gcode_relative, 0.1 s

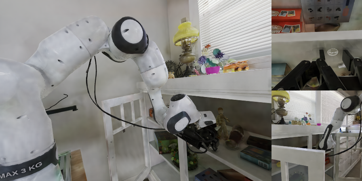R 711 -143 -374, 53 -13 -84, 23 97 -1, 39. Camera 108 -422 -7, 52 85 -7, 85 -53 -9

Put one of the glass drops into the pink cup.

G91 G1 X0.0 Y0.0 Z0.0 A0.2 B-0.3 C0.0 S38.2
